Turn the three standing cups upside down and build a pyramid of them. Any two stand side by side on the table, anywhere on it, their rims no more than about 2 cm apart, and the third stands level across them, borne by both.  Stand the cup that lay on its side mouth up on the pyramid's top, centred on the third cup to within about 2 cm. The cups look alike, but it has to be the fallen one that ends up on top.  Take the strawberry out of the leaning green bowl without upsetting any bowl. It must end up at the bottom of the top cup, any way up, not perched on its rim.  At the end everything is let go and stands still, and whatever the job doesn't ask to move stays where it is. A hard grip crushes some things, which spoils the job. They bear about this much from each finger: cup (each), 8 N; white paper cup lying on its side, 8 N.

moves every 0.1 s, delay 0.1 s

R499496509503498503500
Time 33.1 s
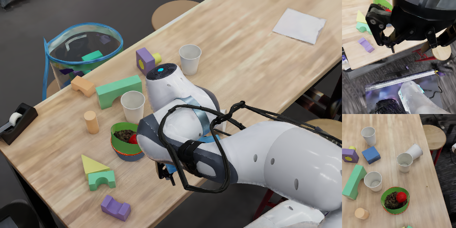C551 R509747392520596481406513467089e566650313

R498492518506497505500
R497487531511494509500
R498481541515492511500
R500481537513493510500
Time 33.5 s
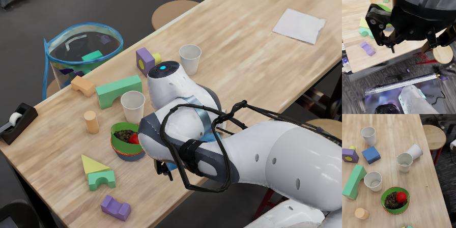C551 R507746398515598487407510466089e566651313

R501481538514493510500
R501481542516492511500
R502485536514492509500
R503487538515492510500
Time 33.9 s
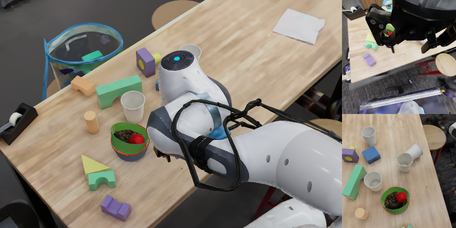C551 R506741409505600501408505461089e569652311

R503490539515491510500
R504493534514492509500
R505494531513493508500
R504495528512494507500
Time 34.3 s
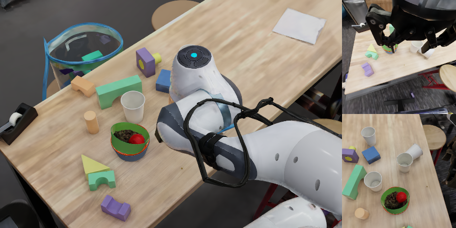C551 R504738420494599514411501455089e570653310

R504496526511494506500
R504496523510494505500
R505497517508495504500
R505498514507496503500
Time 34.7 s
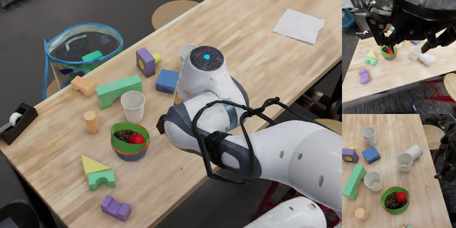C551 R504736428486596523413499452089e571653310

R505498513506496503500
R504498512506496503500
R504499512506496502500
R503499511506497502500
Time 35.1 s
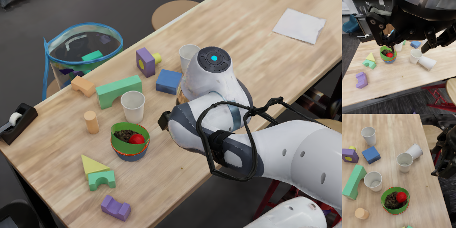C551 R504736431483595527414499450089e572653310

R503499510505497502500
R503500508504497501500
R504500506503497501500
R503501504502498500500
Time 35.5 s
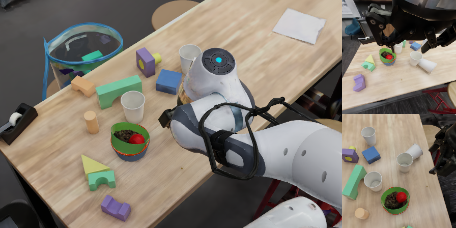C551 R504735434480593530414499449089e572653311

R503501503
R503501502
R503501502
R502501502
hold
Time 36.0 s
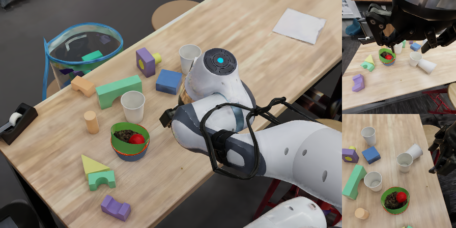C551 R504735434480593531415499448089e572653311

hold
hold
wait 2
R502501503501504500500
R504504508502509500500
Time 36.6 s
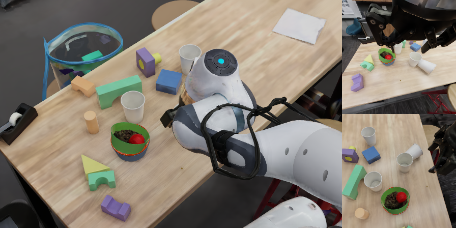C551 R505736435480593532415500447089e572653311

R508508514504517499500
R511512519505523498500
R513514523506527498488
R513516525506529498488
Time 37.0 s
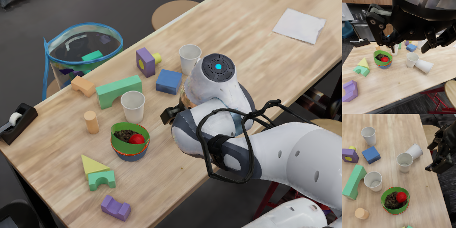C551 R506737438484591538409501459088e568652310

R513516526506530498491
R513517526506530498500
R513517527506530498500
R513516527505530498500
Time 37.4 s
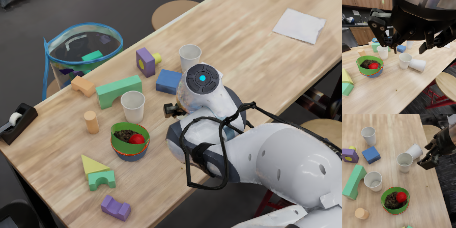C551 R510741445498588547401505485077e556650311

R512515528505530499500
R510513529506530499500
R509512530506530500500
R508513531506530500500
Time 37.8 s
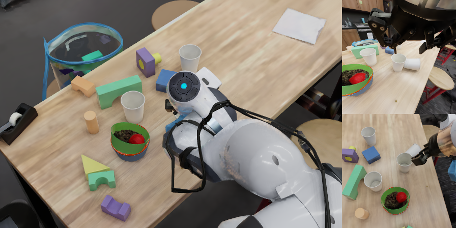C551 R515746451513585551401508513077e543648316

R508513531506530500500
R508513531506530500500
R508513530506531500500
R509513529506531500500
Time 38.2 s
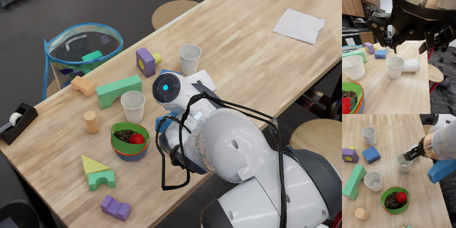C551 R518750458528581552409507540077e532648324

R508512529506531500500
R508512529505530500500
R504508523504523501500
R502507521503520502500
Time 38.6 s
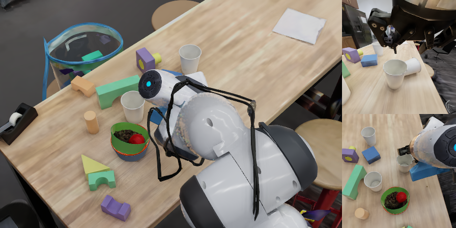C551 R522754464543577547423505563077e525648335

R502507518503519502500
R501507516503518501500
R500507514503516501500
R498504511502512502500
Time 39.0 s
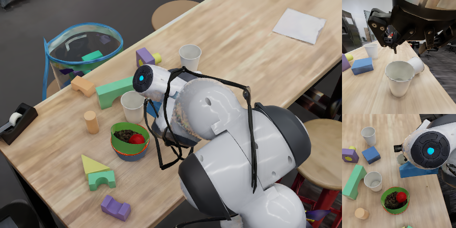C551 R525757468551575542433503574077e525648344

R498503510502510502500e519497531
R499502510502510501500e522497531
R498503509502511501500
R498504510502511502500
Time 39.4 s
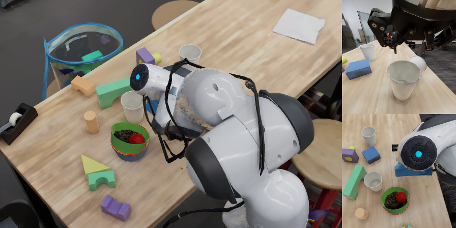C551 R526759470554574540439502579077e528647351

R497501509502510503500
R497498508502508504500
R497494506501506503500
R497492505502505502500
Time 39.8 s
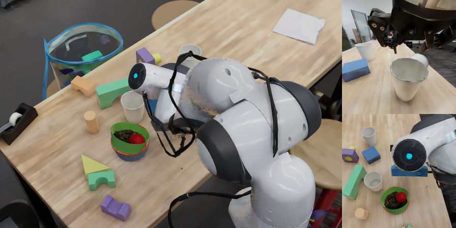C551 R526761472556574537443501582077e533647358

R496492503502504501500
R497492503502504501500
R497493503501503501500
R499495502
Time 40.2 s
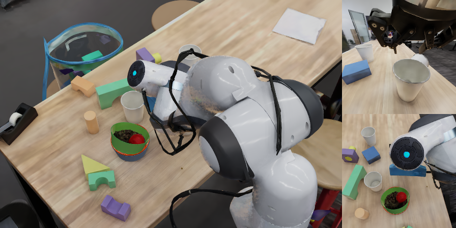C551 R525760472556574537445500584077e534647359

R500498501
hold
hold
hold
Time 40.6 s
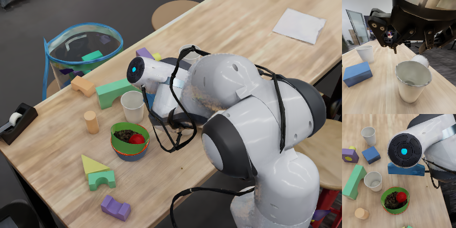C551 R525759473556575536447499585077e535647360

hold
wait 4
R497510497
R492520494
R487522490
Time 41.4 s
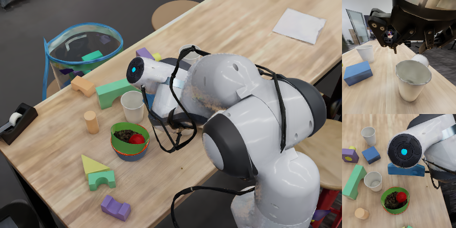C551 R524760472556575536447499584077e535647360

R484520488
R484514489
R483509491
R487507494
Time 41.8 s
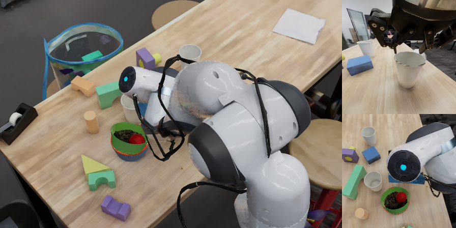C551 R519764469557574535446501584077e529648358

R489506495
R493507497
R495509498
R496511499e478506493
